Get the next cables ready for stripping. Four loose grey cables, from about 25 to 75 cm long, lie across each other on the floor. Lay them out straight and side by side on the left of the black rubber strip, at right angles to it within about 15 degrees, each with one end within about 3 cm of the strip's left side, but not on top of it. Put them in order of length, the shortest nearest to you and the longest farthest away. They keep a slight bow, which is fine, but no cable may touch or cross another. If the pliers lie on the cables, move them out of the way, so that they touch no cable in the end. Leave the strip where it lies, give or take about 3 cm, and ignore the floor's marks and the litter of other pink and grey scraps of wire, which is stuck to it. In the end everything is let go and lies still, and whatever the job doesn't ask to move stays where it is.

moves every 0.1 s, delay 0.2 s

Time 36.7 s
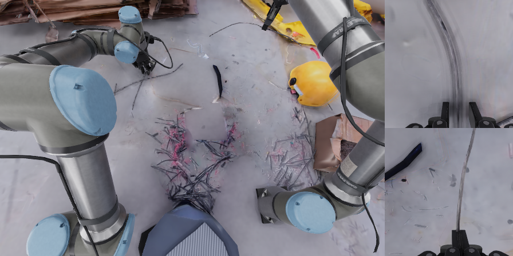C571 R586630412500600500543500590003 L447691392500600500597500478026

hold
L500499499
hold
L500499499500500500475
L500499499500500500475
L500499499500500500475
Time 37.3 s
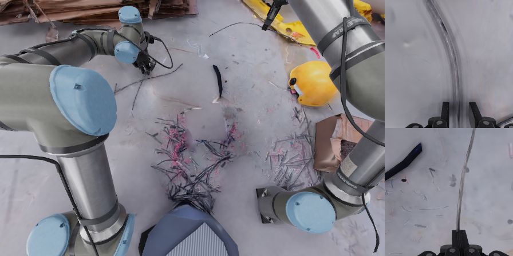C571 R586630412500600500543500590003 L447691392500600500597500478026

L500497500500500500489
L500496501
L500497500
L500497501
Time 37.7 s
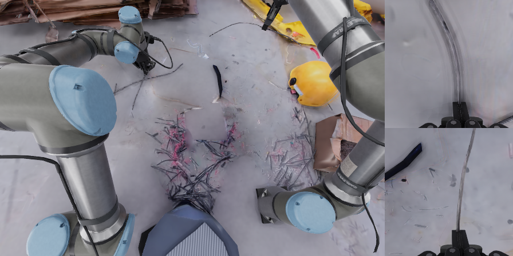C571 R586630412500600500543500590003 L447691392500600500597500478003

L500497501
L500497501
L500497501
L500497501
L500488501
L500479500
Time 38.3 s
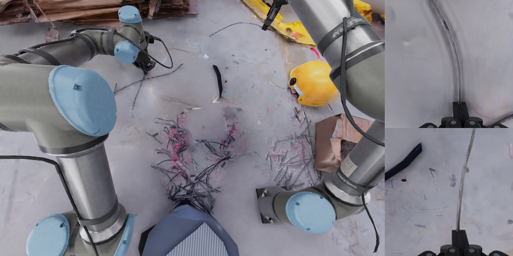C571 R586630412500600500543500590003 L447690392500600500597500478003

L502462499
L503452499
L509444497
L514444494
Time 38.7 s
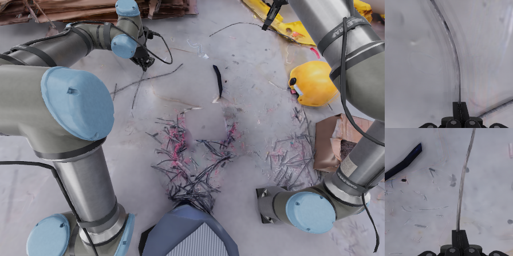C571 R586630412500600500543500590003 L447681392500600500597500478003

L519444492
L519444492
L512464495
L505485498
